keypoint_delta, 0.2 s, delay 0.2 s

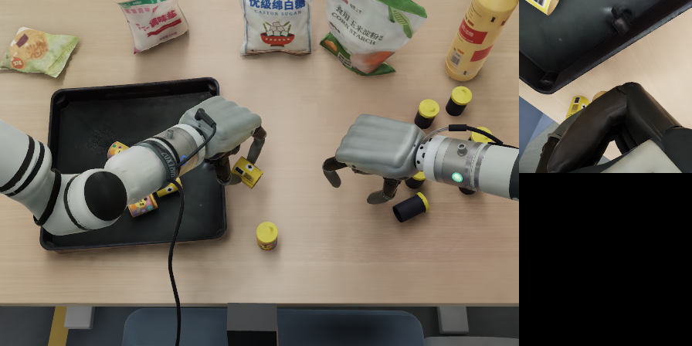R 113 793 310, -25 90 -36, -89 -7 45, 43, tips -21 90 126, -35 126 145, -32 75 86, -48 77 74, -62 75 62. L -47 789 342, 28 91 -30, 56 10 82, 26, tips 2 95 119, 20 121 143, 21 76 82, 37 80 72, 54 79 61. Camera 867, -3 92 39, 100 3 0

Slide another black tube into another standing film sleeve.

R528501510506502499495501508t500501499i500499500 L543501489477505486466507508
